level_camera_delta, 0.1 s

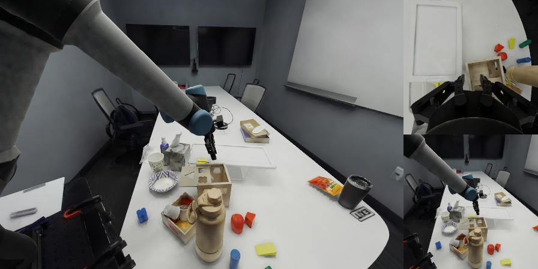R 54 387 571, 28 95 -11, -11 -8 -99, 42. Camera 592, 0 45 89, 100 0 0

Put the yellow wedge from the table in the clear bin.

R538502437503498511505
